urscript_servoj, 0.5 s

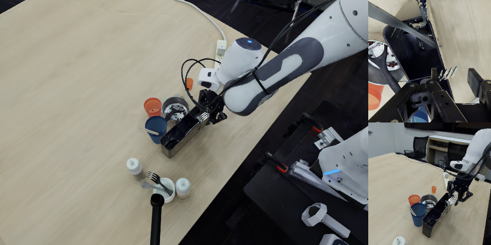R joints -3 12 29 -143 29 163 -80, 455 247 138, 8 30 -95, -97 23 -1, 44. Camera 211 593 921, 32 -32 -89, -69 -72 0
servoj([-0.0486, 0.2091, 0.5131, -2.4875, 0.5120, 2.8469, -1.3900])
rq_move(128)

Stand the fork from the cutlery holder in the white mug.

servoj([-0.0432, 0.2647, 0.5080, -2.4501, 0.5057, 2.8674, -1.3920])
rq_move(126)
